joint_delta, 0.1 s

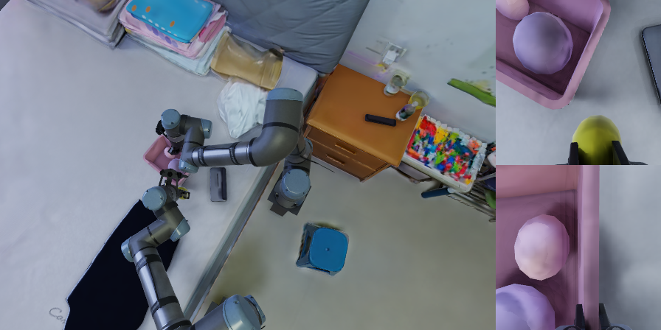R joints -70 -105 -111 -50 95 30, 545 -259 79, 1 10 -100, -17 -98 -10, 12. L joints -117 -99 -108 -52 80 42, 425 -75 166, 10 -24 -97, -94 -34 -1, 28. Camera 46 -6 1445, 13 -24 -96, -88 -48 0

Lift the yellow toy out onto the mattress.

R500500500500500500488 L500482480536500500472
